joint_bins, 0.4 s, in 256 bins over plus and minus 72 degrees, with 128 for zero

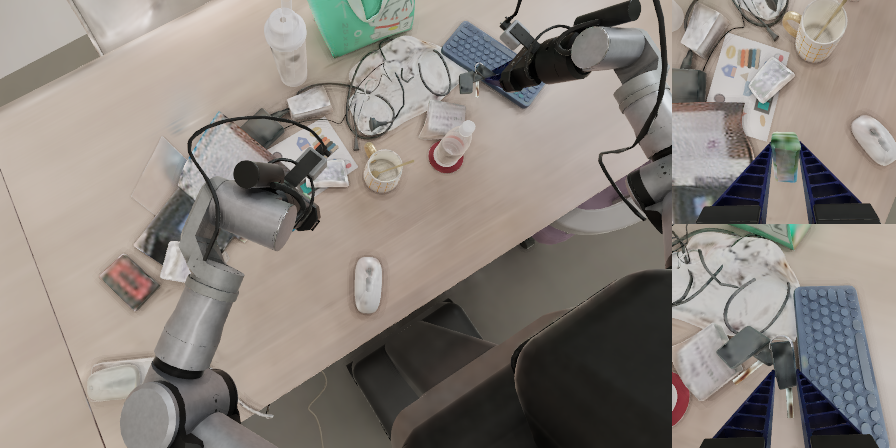R joints -31 -55 6 -56 -75 58 -130, 490 -482 76, 54 18 -82, 31 -95 0, 25. L joints -65 48 -50 -92 76 75 107, 438 72 163, 14 -36 -92, -94 -33 -1, 32. Camera 248 114 928, 15 -10 -98, -53 -85 0

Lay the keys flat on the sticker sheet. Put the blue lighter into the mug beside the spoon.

128 128 128 128 128 128 128 42 147 125 139 112 115 106 118 52
